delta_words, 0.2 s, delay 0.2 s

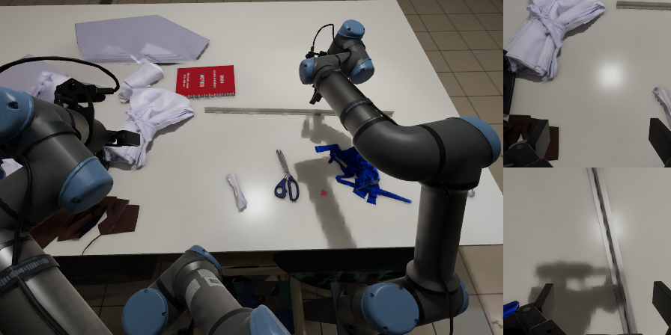R 255 796 795, -20 98 6, 23 -2 97, 87. L -333 534 372, 0 88 47, 100 -1 2, 88. Camera 949, 0 87 49, 100 0 0

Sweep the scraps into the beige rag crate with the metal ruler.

R left 7 down 89 away 36 tipnear 1 ccw 11 tipleft 2
